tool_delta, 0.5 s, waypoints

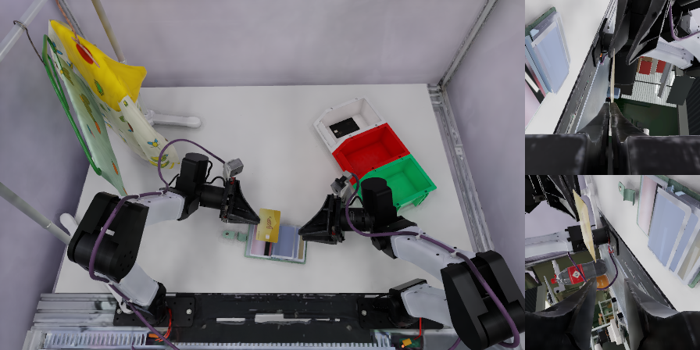R 79 862 306, -93 34 15, 33 94 -8, 29. L -44 855 342, 97 21 -12, 21 -98 0, 1. Camera 972, -3 88 48, 100 3 0

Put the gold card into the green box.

R502458500530497496501 L495537515482499504499
